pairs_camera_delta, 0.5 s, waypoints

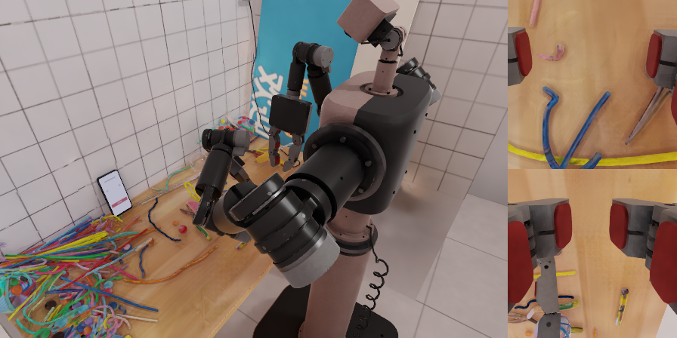R 104 -9 1203, -11 89 44, 76 36 -54, 39. L -49 38 1271, 18 29 94, 65 68 -34, 105. Camera 788, 0 -83 -56

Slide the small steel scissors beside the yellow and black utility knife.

R: position x=+0 y=+0 z=+0 rotation rx=+0.0 ry=+0.0 rz=+0.1 grip=+1 | L: position x=+16 y=+12 z=-17 rotation rx=-0.3 ry=+0.1 rz=-0.1 grip=+1
